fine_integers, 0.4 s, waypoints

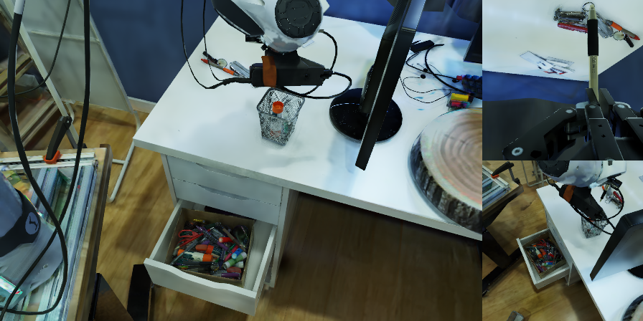R 498 421 239, 4 77 -63, -100 6 1, 10. Camera 362 -338 748, 5 63 -78, 100 -9 0
49832,42110,23908,-16302,17463,7846,965

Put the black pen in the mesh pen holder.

50700,40530,18408,-15797,17412,7734,0
